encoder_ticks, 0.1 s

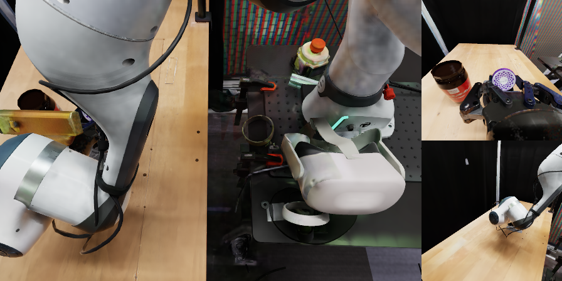R joints 23 48 7 -92 -58 89 -34, 568 75 94, 0 -92 -39, -100 -2 3, 66. Camera 274 405 621, 3 -46 -89, -100 -7 0
2313,2593,2132,997,1393,3055,1657,66

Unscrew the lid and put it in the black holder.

2333,2642,2119,1057,1390,3020,1673,26
